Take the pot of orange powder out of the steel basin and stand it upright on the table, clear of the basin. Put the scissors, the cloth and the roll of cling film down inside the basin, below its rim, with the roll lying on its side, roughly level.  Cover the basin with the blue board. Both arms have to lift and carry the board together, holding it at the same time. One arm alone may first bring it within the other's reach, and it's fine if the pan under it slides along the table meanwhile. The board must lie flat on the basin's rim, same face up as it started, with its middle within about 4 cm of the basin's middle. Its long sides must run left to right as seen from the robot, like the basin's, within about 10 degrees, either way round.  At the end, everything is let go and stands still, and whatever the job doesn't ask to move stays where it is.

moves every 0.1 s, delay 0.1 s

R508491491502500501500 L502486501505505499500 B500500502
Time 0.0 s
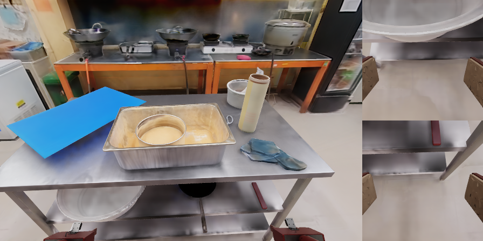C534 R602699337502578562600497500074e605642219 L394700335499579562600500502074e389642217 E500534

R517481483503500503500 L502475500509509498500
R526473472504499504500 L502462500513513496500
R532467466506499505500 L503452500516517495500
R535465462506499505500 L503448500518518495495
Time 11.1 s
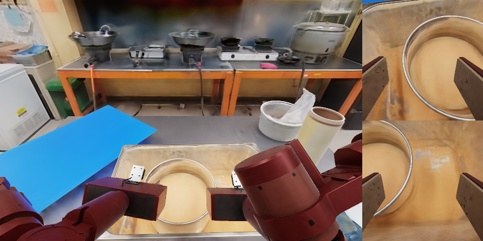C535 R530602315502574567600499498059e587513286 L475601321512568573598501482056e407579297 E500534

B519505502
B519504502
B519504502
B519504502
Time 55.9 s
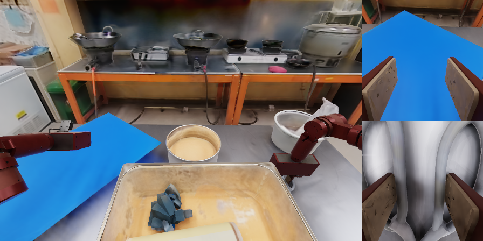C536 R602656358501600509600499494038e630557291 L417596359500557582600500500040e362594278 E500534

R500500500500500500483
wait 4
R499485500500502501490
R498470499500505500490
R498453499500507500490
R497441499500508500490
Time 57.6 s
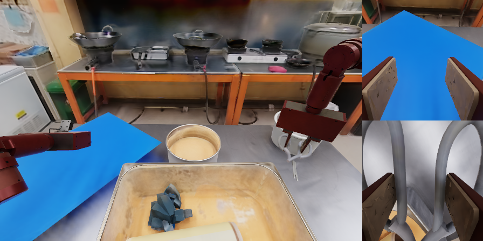C536 R590601350506599508582500442038e625527285 L417596359500557582600500500041e362594278 E500534

R461499475500525499490
R460500474500525500490
R458500473500525500490
R456500471500525500490
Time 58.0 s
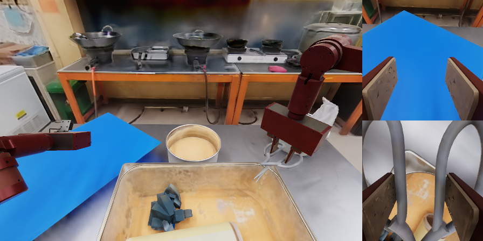C536 R571601337509599504546500411038e616522286 L417596359500557582600500500041e362594278 E500534

R457504471500524500490
R458509472500523500490
R467524478499518500490
R476537484499513500490
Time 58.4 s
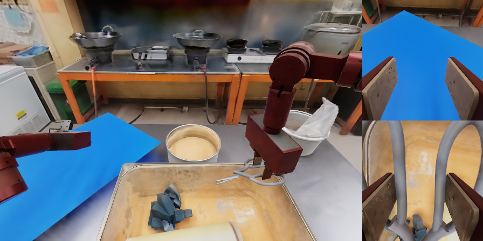C536 R553605325510600501513499401038e606522288 L417596359500557582600500500041e362594278 E500534

R487545491500507499490
R495549497500502499490
R499550499500502500490
R499550499
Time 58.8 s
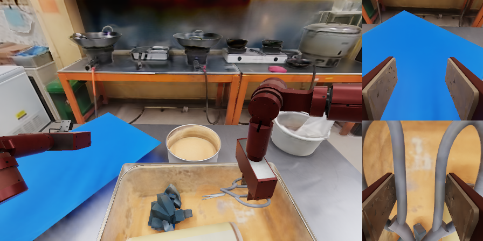C536 R550623323511599500505499400038e602529292 L417596359500557582600500500041e362594278 E500534

R500550499499501500490
R500550499
R500544499500501500490
R500537498
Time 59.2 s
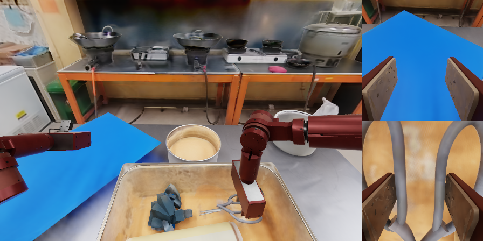C536 R550647322511599499503499400038e600541296 L417596359500557582600500500041e362594278 E500534

R500525499
R500515499
R500506500
hold
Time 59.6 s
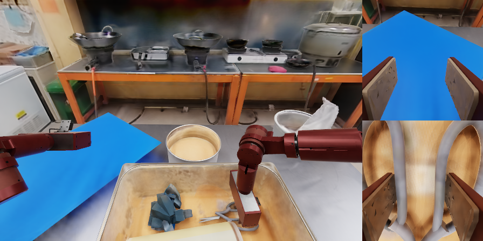C536 R550654322511599499503499400038e599546297 L417596359500557582600500500041e362594278 E500534

hold
hold
R500501500500501500514
R500500500500501500511
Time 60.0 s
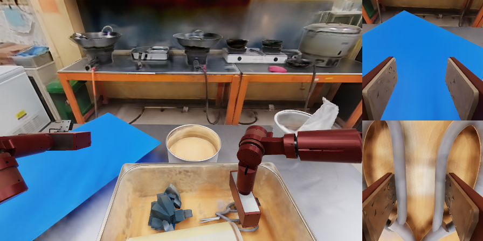C536 R550654322511599499503499400043e598547297 L417596359500557582600500500041e362594278 E500534

hold
hold
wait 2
R500487500
R500474500
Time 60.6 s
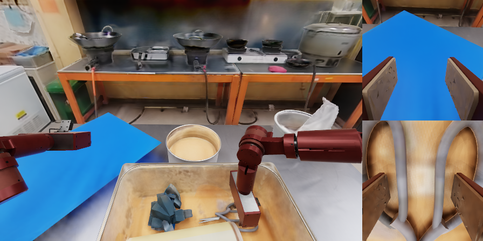C536 R550652323511599500503499400050e599544297 L417596359500557582600500500041e362594278 E500534

R500461501
R500451501
R500445501
R500443500
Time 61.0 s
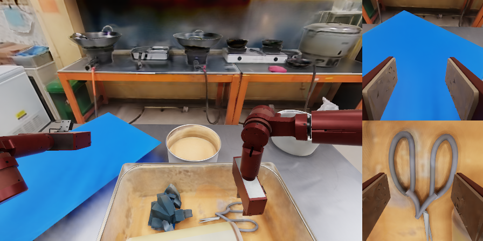C536 R550636323511599500502499400050e600535294 L417596359500557582600500500041e362594278 E500534

R500448501
R500454501
R500466500
R500476500
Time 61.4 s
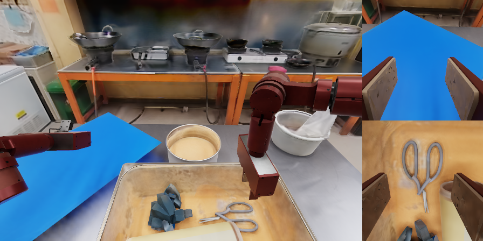C536 R550615322511599500503499400050e602524290 L417596359500557582600500500041e362594278 E500534

R500488500
R500497501
hold
hold
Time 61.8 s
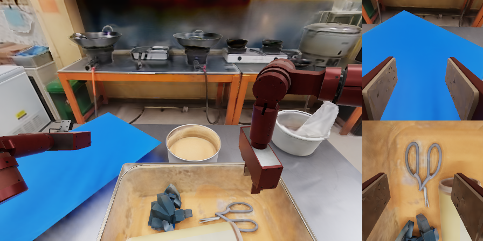C536 R550610323511599500502500400050e602522288 L417596359500557582600500500041e362594278 E500534

hold
B498504502
B495509502
B493513502
B491516502
B490517503
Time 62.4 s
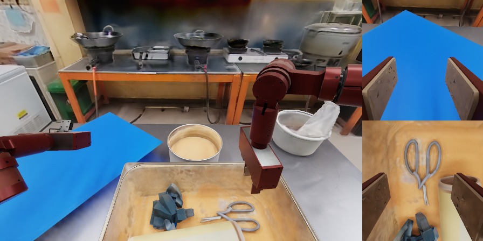C535 R547608326511599500503500400050e599519292 L415594362499557582600500501041e360592280 E500534

B490517503
B490517503
B490517502
B490517502
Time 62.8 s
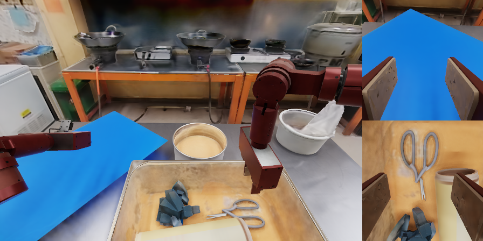C534 R549608324511599500504500400050e601520291 L416594358498557582600500502041e362592276 E500534

B490517502
B490517502
B490517502
B490517502
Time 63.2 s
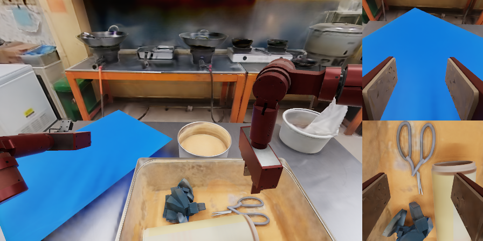C535 R547602321511599500503500400050e599514287 L414588356499557582600500501041e359586275 E500534

B490518502
B490518502
B490518503
B491517503
